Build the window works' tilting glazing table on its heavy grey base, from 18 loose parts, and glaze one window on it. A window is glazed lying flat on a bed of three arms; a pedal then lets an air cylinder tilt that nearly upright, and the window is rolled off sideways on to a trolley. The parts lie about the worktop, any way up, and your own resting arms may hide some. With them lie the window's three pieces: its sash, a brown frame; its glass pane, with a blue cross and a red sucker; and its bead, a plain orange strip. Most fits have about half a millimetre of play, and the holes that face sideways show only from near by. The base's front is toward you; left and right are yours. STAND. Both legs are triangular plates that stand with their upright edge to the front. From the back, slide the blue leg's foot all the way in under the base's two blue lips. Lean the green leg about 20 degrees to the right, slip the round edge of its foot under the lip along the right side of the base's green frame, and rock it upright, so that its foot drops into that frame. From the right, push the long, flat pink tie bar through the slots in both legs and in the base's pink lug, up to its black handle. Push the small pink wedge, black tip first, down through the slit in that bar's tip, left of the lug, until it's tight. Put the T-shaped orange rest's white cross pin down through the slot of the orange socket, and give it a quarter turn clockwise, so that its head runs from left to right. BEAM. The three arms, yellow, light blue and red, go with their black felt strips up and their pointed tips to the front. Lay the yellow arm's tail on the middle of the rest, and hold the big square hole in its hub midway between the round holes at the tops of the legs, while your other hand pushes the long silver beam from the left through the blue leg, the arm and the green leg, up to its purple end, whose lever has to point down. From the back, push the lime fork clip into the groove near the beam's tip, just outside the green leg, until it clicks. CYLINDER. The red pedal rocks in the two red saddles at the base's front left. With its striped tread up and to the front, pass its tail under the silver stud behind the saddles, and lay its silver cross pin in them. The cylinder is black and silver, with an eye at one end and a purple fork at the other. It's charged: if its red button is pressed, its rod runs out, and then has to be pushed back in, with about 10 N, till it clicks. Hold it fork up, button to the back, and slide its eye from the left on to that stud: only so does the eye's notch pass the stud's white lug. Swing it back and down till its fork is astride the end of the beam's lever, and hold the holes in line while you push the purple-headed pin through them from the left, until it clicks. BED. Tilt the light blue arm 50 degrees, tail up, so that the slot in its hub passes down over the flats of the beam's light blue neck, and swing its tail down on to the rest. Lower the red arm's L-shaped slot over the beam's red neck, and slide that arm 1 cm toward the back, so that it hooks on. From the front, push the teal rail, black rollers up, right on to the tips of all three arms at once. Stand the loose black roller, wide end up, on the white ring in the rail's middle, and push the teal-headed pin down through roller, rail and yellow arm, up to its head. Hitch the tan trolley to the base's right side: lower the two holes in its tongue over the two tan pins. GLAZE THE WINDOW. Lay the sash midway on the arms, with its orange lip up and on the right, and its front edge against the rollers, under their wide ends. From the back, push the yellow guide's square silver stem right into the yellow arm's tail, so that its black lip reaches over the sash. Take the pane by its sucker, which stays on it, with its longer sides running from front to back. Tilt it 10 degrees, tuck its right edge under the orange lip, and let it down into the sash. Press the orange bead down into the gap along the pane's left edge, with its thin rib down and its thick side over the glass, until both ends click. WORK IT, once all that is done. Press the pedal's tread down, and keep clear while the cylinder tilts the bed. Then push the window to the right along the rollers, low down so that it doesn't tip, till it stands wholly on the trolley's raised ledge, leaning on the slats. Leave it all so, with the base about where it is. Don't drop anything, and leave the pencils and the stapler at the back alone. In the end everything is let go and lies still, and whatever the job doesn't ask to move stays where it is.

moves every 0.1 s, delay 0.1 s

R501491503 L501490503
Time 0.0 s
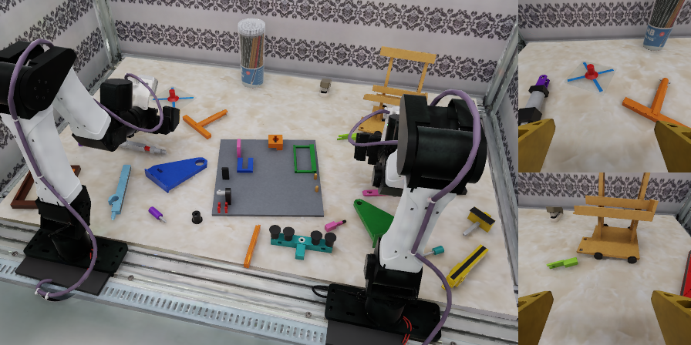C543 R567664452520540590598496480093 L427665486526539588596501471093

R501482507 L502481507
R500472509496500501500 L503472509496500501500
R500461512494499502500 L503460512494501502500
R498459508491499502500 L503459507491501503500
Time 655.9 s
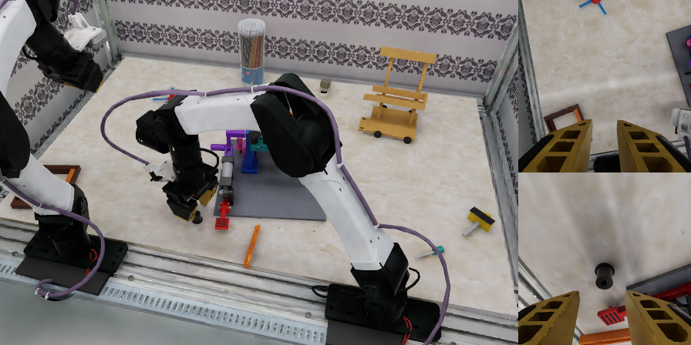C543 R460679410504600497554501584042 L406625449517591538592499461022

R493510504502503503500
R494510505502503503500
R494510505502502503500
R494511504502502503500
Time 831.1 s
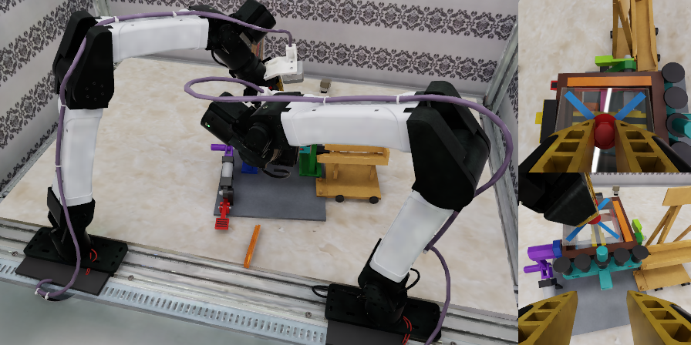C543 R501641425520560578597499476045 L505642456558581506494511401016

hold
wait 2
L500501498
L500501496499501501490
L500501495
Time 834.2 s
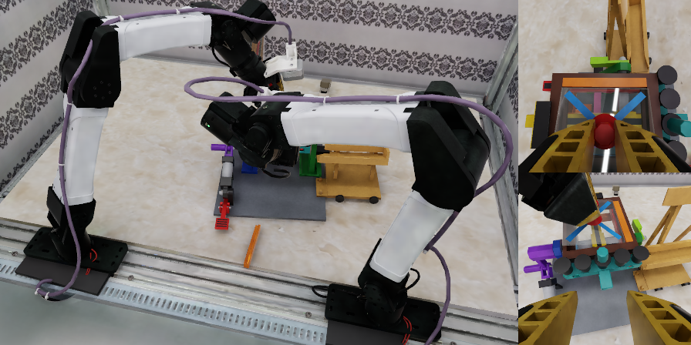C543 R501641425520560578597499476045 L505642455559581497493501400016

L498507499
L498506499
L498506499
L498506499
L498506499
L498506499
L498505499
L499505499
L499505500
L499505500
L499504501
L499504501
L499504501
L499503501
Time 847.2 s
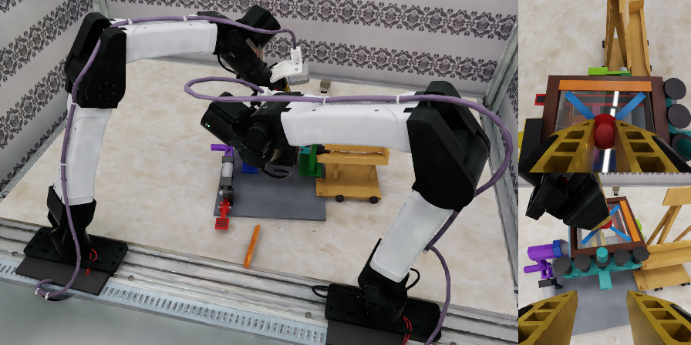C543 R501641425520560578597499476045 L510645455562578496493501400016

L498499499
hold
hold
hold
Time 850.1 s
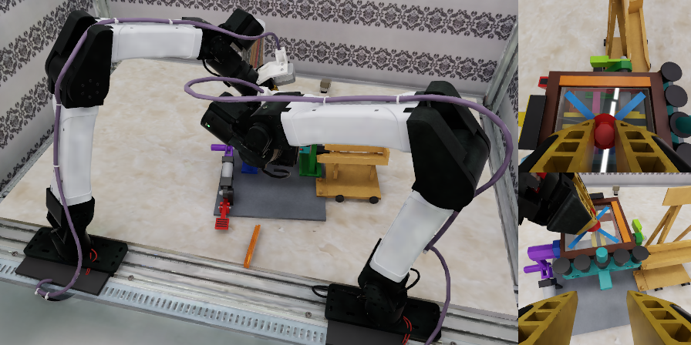C543 R501641425520560578597499476045 L504646455568574496494500400016

L502503500
L503503500
L503503499
L503503499
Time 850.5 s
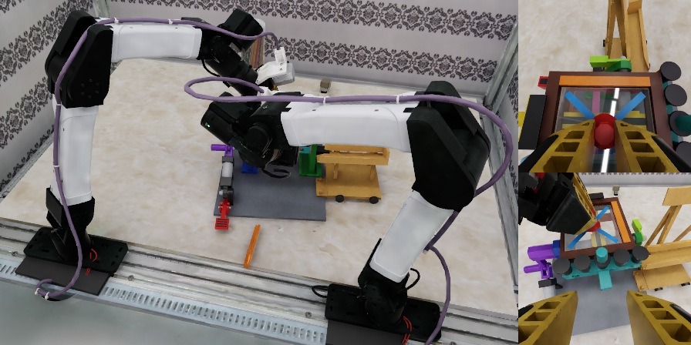C543 R501641425520560578597499476045 L504646455568573495493500400016

L502502500
L502502499
L502502500
L501502499
L500502500500500499490
L500503500
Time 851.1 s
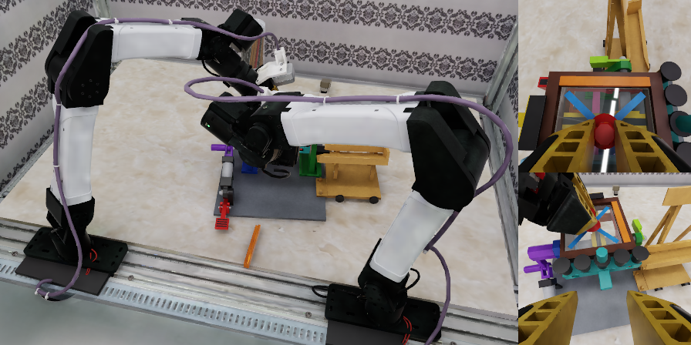C543 R501641425520560578597499476045 L505646455569573495493500400016

L499502500
L501502499
L502502498
L503502498
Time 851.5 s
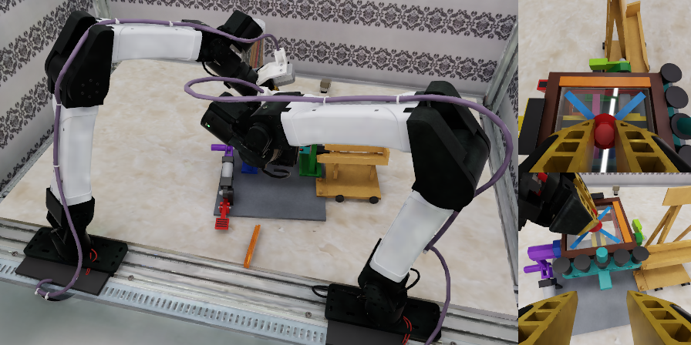C543 R501641425520560578597499476045 L505646455570572495492500400016

L503502500
L503502500
L503502500
L503502500
L503502501
L503502500
L503502501
L503502501
L502502501
L501502501
L500502501
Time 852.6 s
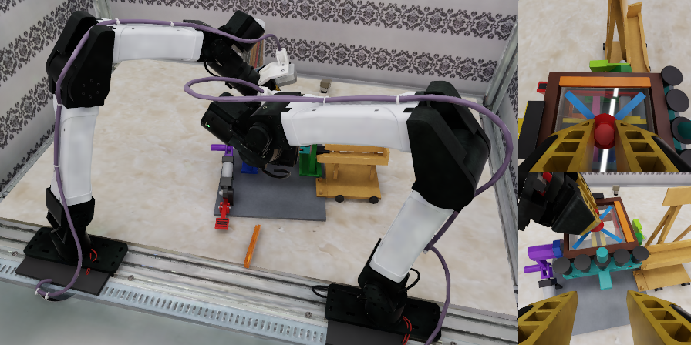C543 R501641425520560578597499476045 L506646455570572496493500400016

L499502501
L499502501
L499502501
L498502501
L498502500
L498502501
L498502501
L498501500
L498500500
L498499499
L498498499
L495498500
L493497501
L494498501
L494498501
L494498500
L494498501
L494498501
L495498500
L496497499
L496497499
L496497499
L496497499
L496497499
L497497499
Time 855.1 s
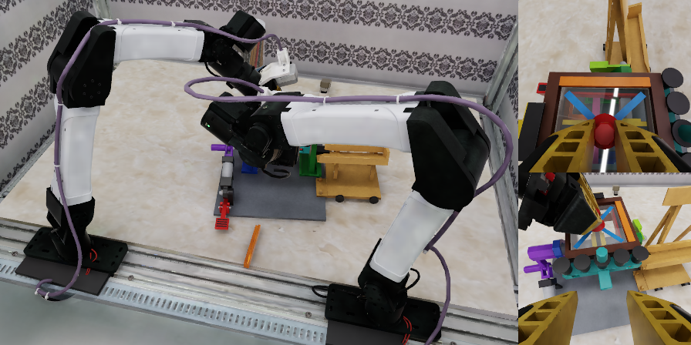C543 R501641425520560578597499476045 L506646455569572495493500400016

L497498499
L498498499
L499498499
L500498499
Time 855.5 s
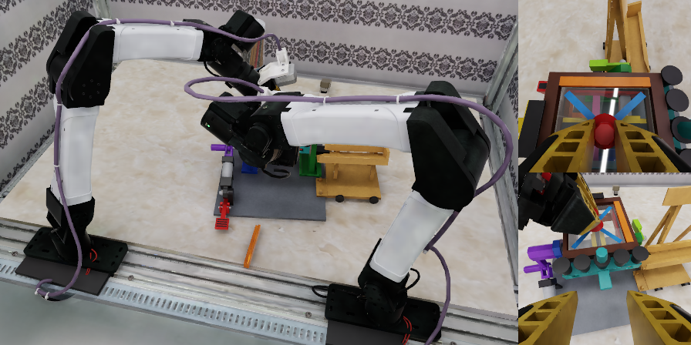C543 R501641425520560578597499476045 L506646455569572495493500400016

L500498499
L500498499
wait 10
L501499499
L501499499
L502499499
L502499499
hold
hold
hold
L500499500
L500498500499500501490
L500498500
L501497500
L501497501
L501497501
L501497501
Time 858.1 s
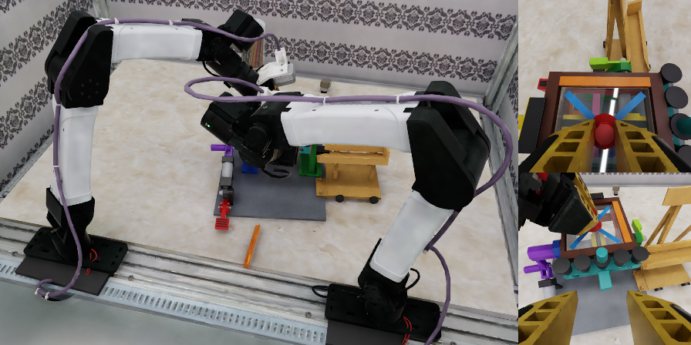C543 R501641425520560578597499476045 L505646455568573496494500400016

L502497501
L503498501
L503498501
L504500501
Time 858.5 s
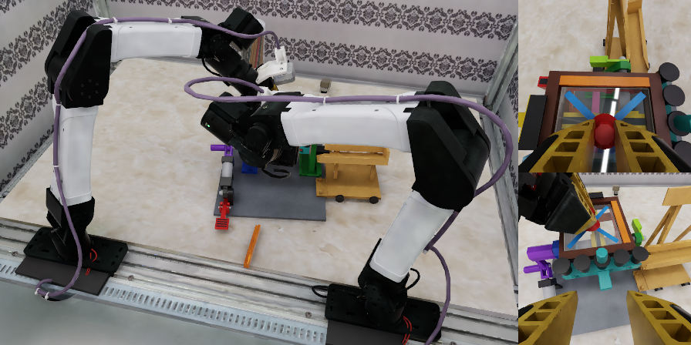C543 R501641425520560578597499476045 L504645455567574496494500400016

L503500501
L503501501
L503501501
L503501501
L503501501
L502501501
L502501501501501498490
L501502501
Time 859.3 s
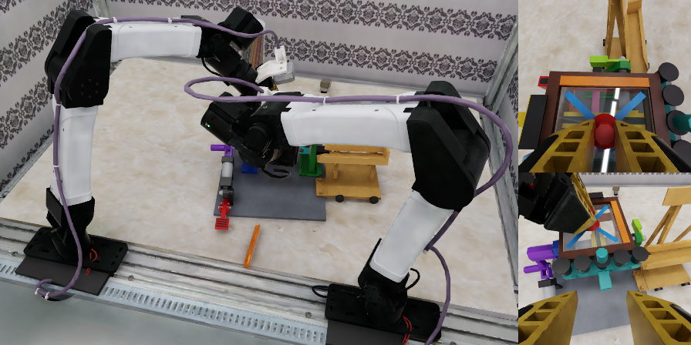C543 R501641425520560578597499476045 L504645455567574495494499400016

L501503501
L500503501
L499504501
L499505500
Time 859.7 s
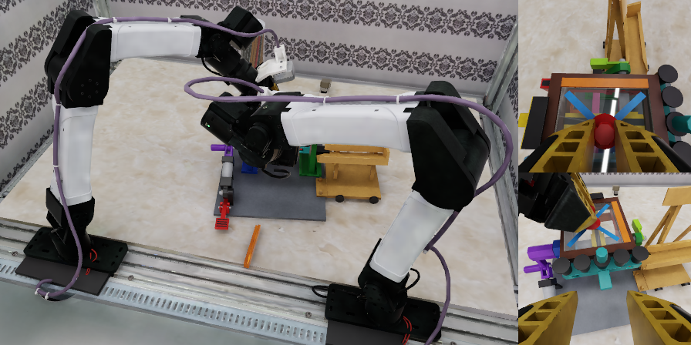C543 R501641425520560578597499476045 L504645455568573495494499400016

L499505500
L499505500
L499505500
L498504500
L498504500
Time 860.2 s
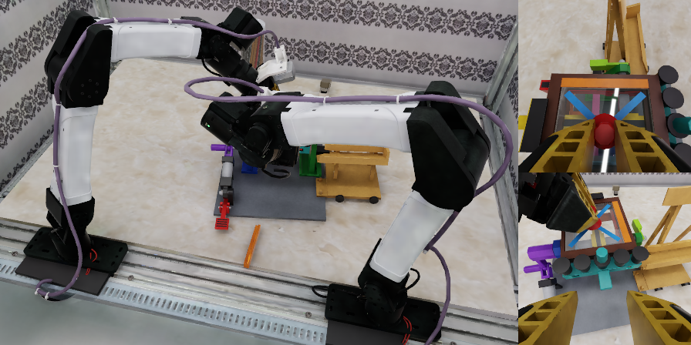C543 R501641425520560578597499476045 L505645455569572495493500400016

L497503500
L497503500
L497502500
L497501500
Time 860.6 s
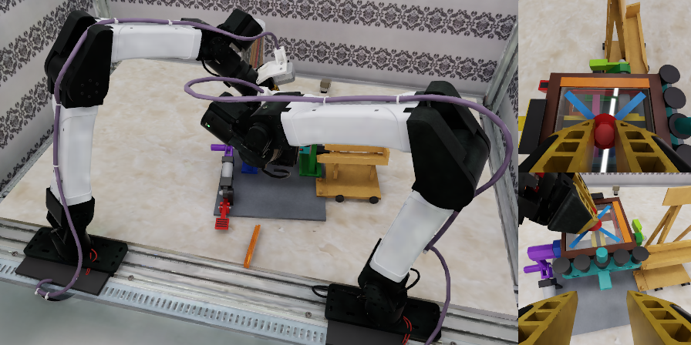C543 R501641425520560578597499476045 L505646455570572495492500400016

L498500500
L498500500
L497500500
L497500501
L497500500
L498500500
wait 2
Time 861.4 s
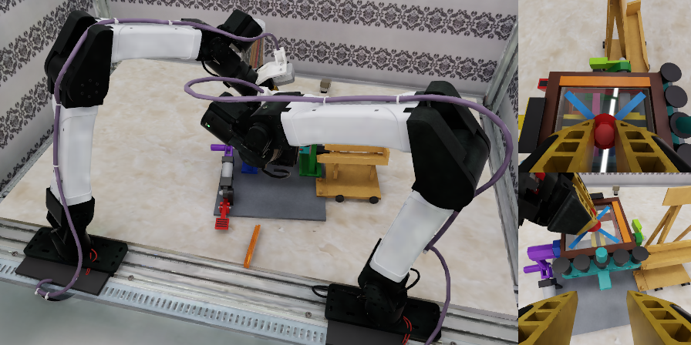C543 R501641425520560578597499476045 L505646455569572495493500400016

hold
hold
R498489501501500500460
R496479502503499500460
R504464508503501503477
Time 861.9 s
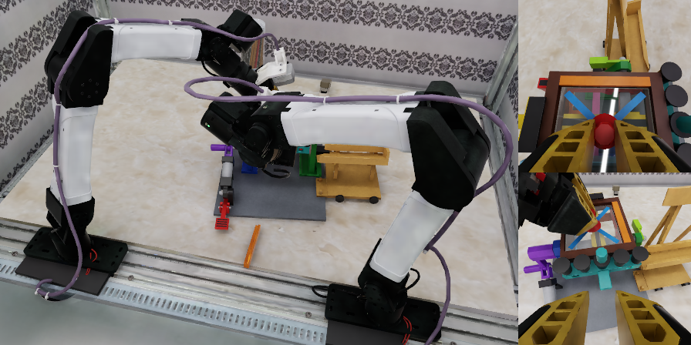C543 R501640425520559578597500476001 L504646455569572495493500400016

R513455512502502504500
R527469516498503507500
R537486518493503510500
R536502515490501511500
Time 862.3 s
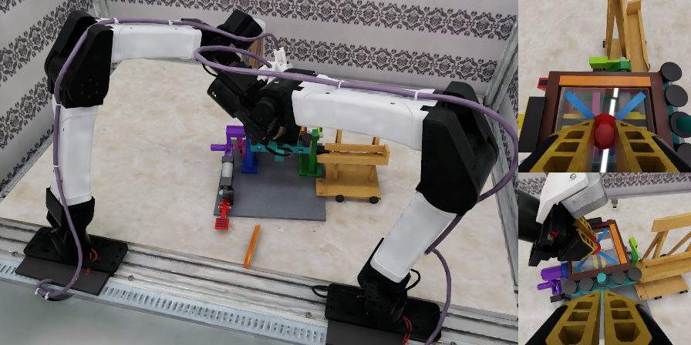C543 R505630430520559578596506471000 L504646455569572495493500400016

R529513516491497515500
R522518518493494521500
R509512516497492520500
R506504520503493519500
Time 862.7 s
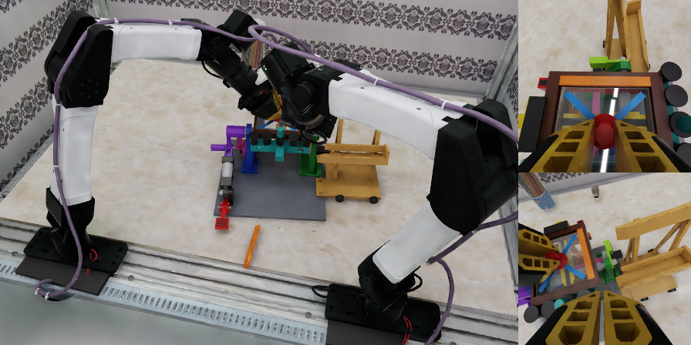C543 R523635435517571569591515462000 L504646455569573495493500400016

R507501524508494518500
R516502527509497517500
R509496522509497513500
R497496523510495511500
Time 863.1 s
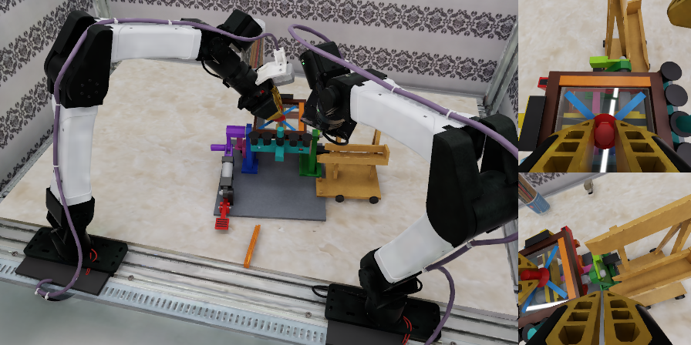C543 R531640440510572569588526460000 L504646455569573495493500400016

R491499524510494509500
R493502522509495508500
R491504522508495506500
R486505520507495505500
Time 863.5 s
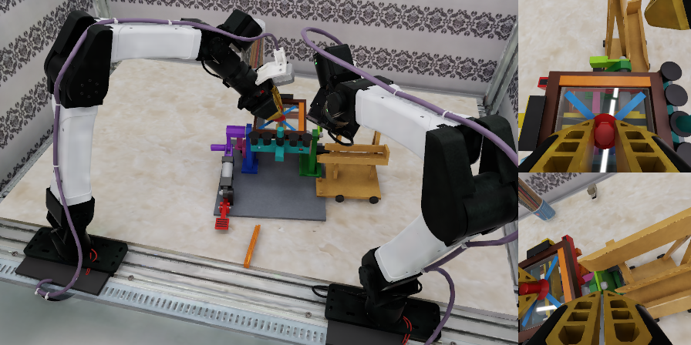C543 R530642444505569572587532464000 L504646455569573495493500400016

R485504519507495504500
R486503517506495504500
R488501515506496504500
R487500514506496504500
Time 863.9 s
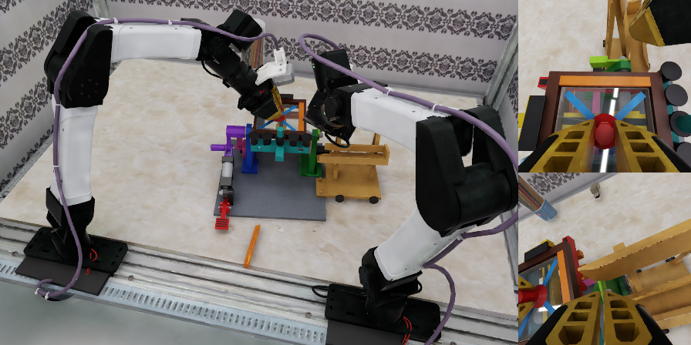C543 R529644447503568573587533465000 L504646455569573495493500400016

R489500512505496504500
R488501512505496503500
R487502512505496503500
R488502510505496503500
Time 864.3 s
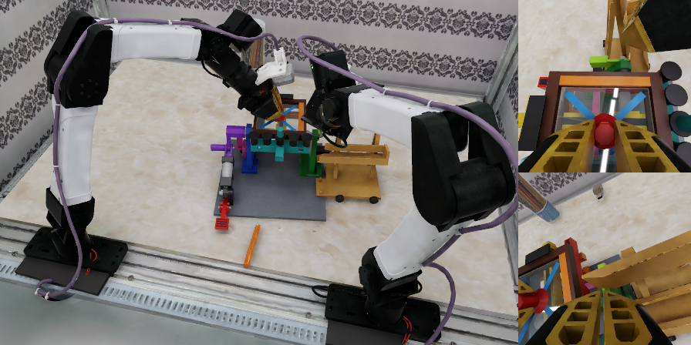C543 R528645449503567574587535466000 L504646455568573495493500400016

R489500509504496503500
R490497508504496503500
R491496507504496503500
R491495507505496503500
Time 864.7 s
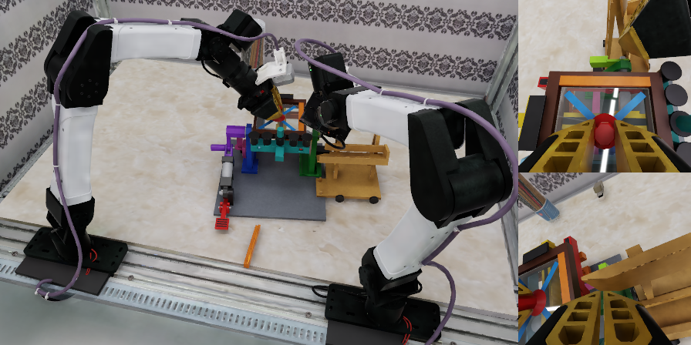C543 R527647450502567574588534466000 L504646455568573495493500400016

R491495507505496503500
R492496506504497503500
R494498504503498502500
R496499503
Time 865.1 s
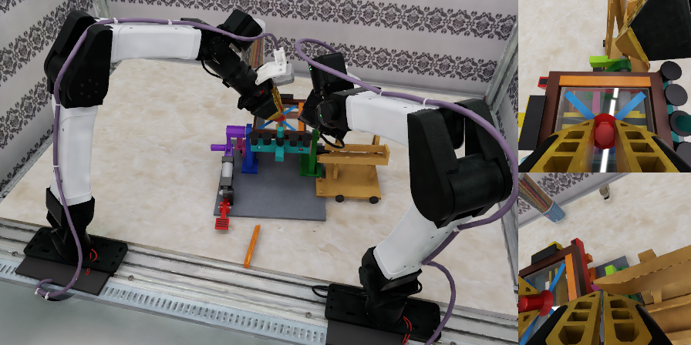C543 R526645451499564577587538470000 L504646455568573495493500400016

R498501501
hold
hold
hold
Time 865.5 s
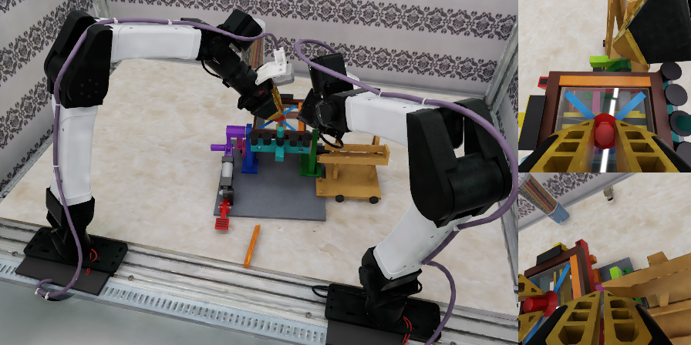C543 R525645452498564577587539471000 L504646455568573495493500400016

hold
R500504499
R499507499
R499508500
R499508501
R499506502
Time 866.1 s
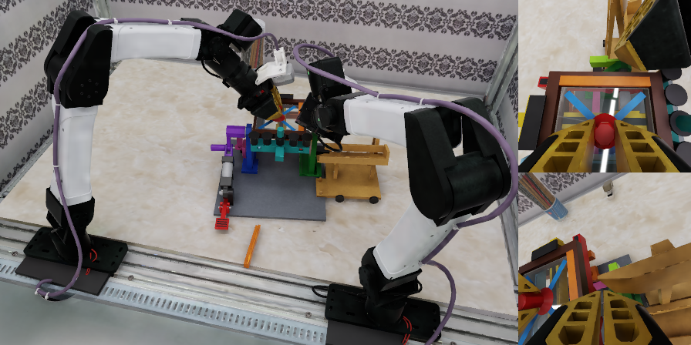C543 R524648451497565576588538471000 L504646455568573495493500400016

R500504502
R499501502
R498500502
hold
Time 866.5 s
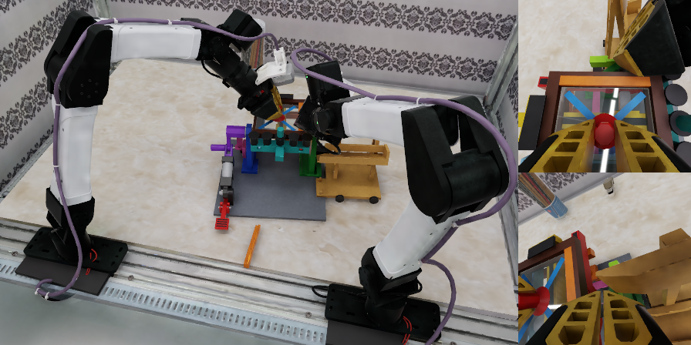C543 R523649451497564577588538472000 L504646455568573495493500400016

hold
hold
hold
hold
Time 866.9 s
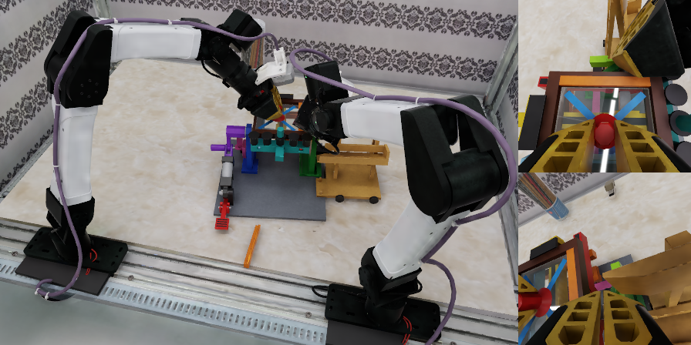C543 R523649452498563577588538472000 L504646455568573495493500400016

L502501499
L504502498499501499490
L505502498
L507501499
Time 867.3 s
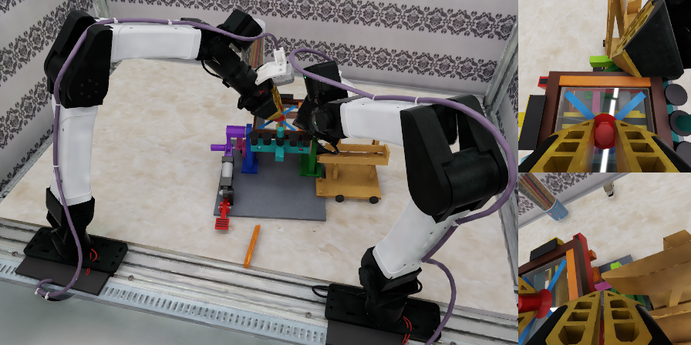C543 R523649452498563577587539471000 L504646455568573495493500400016

L508501499
L510500499500501498490
L510502499
L510502499
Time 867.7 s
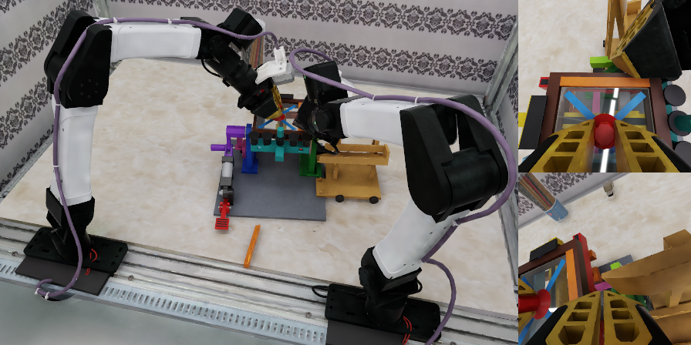C543 R523649452498563578587539470000 L504645455568573496493500400016

L510502499
L510502499
L510502499
L510502499
L509502499
L509502499
L509502499
L508502500
L507502499
R498501499 L506502499
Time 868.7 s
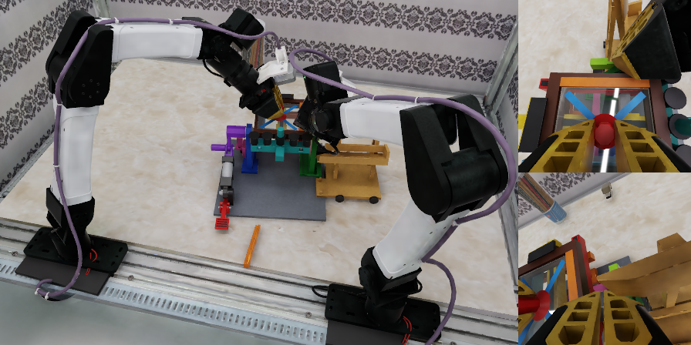C543 R524649452500563578587538469000 L505645455568573496494500400016

R498501499 L505502499
R497501499 L504502499
R497501499 L504502499
R496501498 L503502499
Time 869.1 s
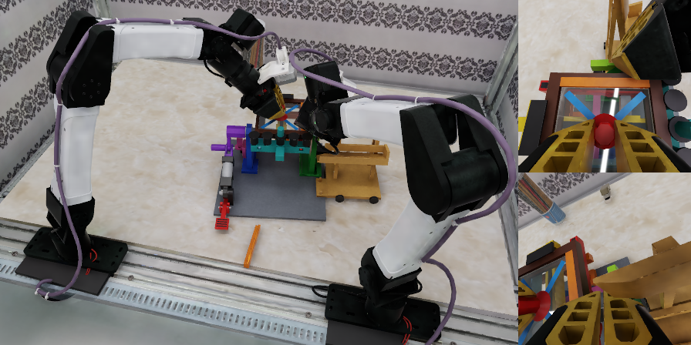C543 R525649452501563578587537469000 L506646455569573496494500400016

R496501498 L503502499
R496501498 L503502499
R496501498 L503502499
R496501499 L503501499
R496501498 L503502499
R496501499 L503502499
R497501499 L503502499
R497501499 L503502499
R497501499 L500502500
R497501499 L498502501500500500490
R497501499 L496502500
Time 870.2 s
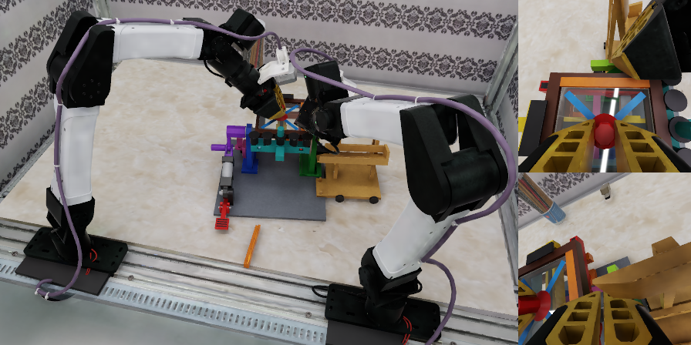C543 R525649452500563578587538469000 L506646455569572496494500400016

R497501499 L495502500
R497501499 L495503500
R497501499 L495503500
R497501499 L495503500
R497501499 L495503500
R497501499 L495503500
R497501499 L495503500
R497501499 L495503500
R497501499 L495503500
R497501499 L495503500
R497501499 L495503500
R497501499 L495503500
R497501499 L495503500
R497501499 L495503500
R497501499 L496504499
R497501499 L498505498
R497501499 L498506498500500501490
R497501499 L499507498
R497501499 L499507498
R497501499 L499507498
R497501499 L499507498
R497501499 L499507498
R497501499 L500507498
R497501499 L502506498
R497501499 L503506498
R497501499 L504506498
R497501499 L505506498
R497501499 L507506498
R497501499 L506506498
R496501499 L506506498
R496501498 L505505498
R496501498 L505506498
R496501498 L505505498
R496501498 L505506498
R496501498 L505506498
R496501498 L505505498
R496501498 L505506498
R495501498 L505505498
R496501499 L505505498
R496501498 L505505498
R495501498 L505506498
R498501499 L503505498
R500501500499499500500 L501505499
R501501500500500500500 L499504500
R503501500 L498504500
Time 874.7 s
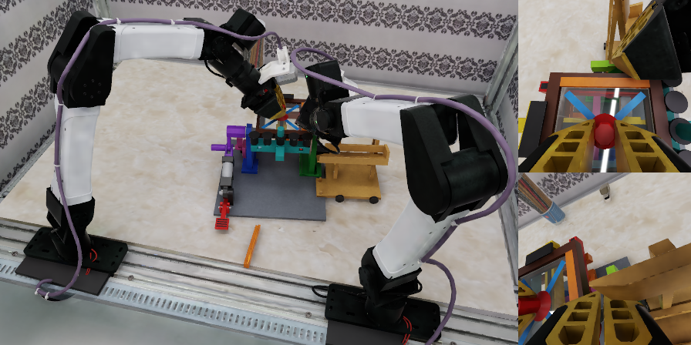C543 R525649452500563577587538469000 L506646455569572496494500400016

R503501500 L497504500
R502501500 L496504500
R502501500 L495506500501500502490
R503501500 L495508500
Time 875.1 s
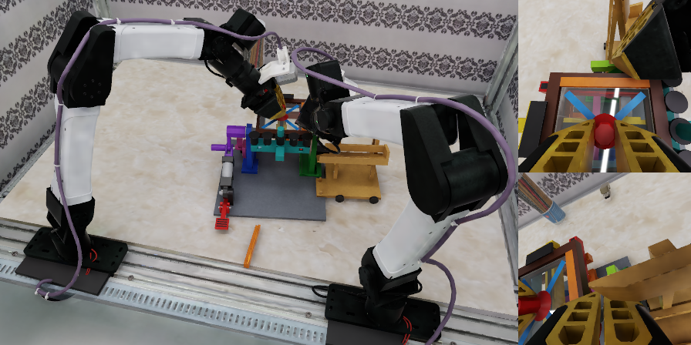C543 R525649452500563577587538469000 L506646455569572496494500400016

R503501500 L495508500
R503501500 L495507500
R503500500 L495508500
R503501500 L495508500
R503501500 L495508500
R503501500 L495508500
R503501500 L495508500
R503500500 L495508500
R503500500 L495508500
R502501500 L495508500
R503501500 L495508500
R503501500 L495508500
R502501500 L495508500
R503501500 L493507500
R503501500 L491506499
R502501500 L492506499
R503501500 L491505499
R505500501 L489505500
R505500500 L489505500
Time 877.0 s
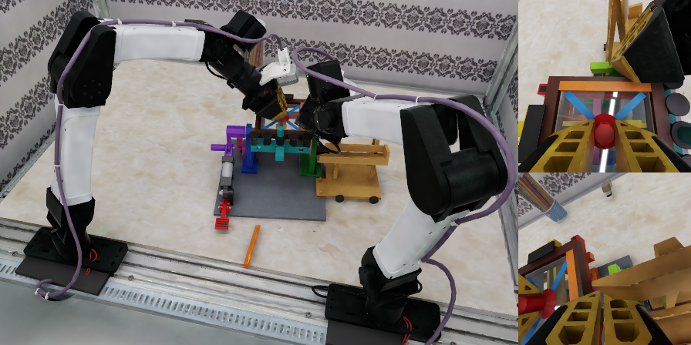C543 R524649452498564577587539470000 L507646455569572496493501400016

R505500500 L489505500
R505501500 L489505500
R504500500 L489505499
R504500500 L489504500
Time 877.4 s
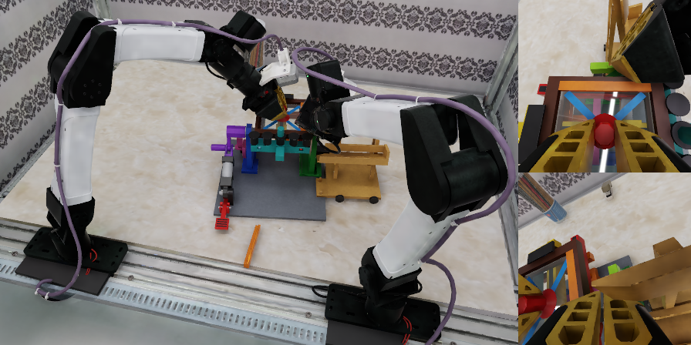C543 R524649452498564577587539470000 L507646455570571496493501400016

R504500500 L489504500500499503490
R504500500 L490504499499499503490
R504501500 L490504500499499503490
R503501500 L491504499499499503490
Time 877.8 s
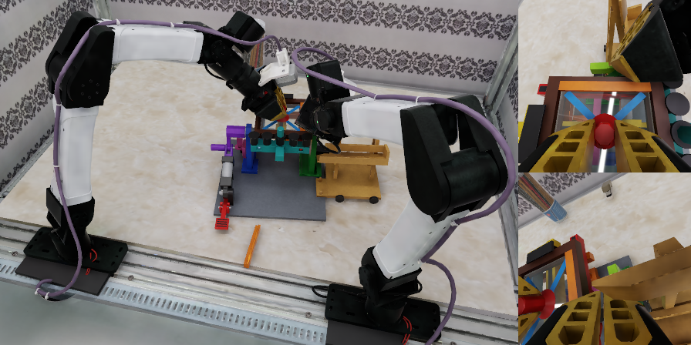C543 R524649452498564577587539470000 L506646455570571496493502400016

R503500500 L492505499499499503490
R503500501 L493504498499499503490
R502499501 L495504499498499503490
R502498501 L496503499499499503490
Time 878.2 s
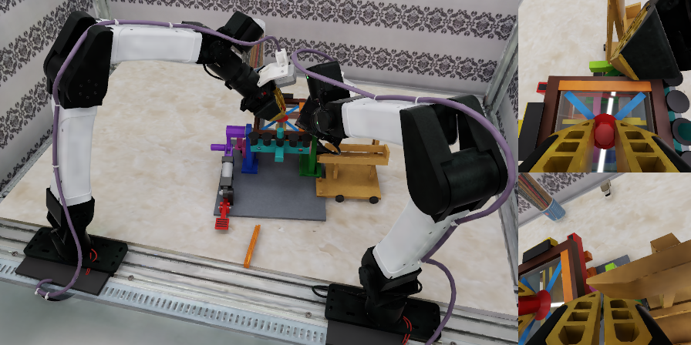C543 R525650452499564577587538470000 L506646455570571497493503400016

R502498501 L496503499
R501498502 L496503499
R501497502 L496503499
R501497502 L496503499
R501497502 L497503499
R501497502 L497503499
R501497502 L498503499
R501497502 L498503499
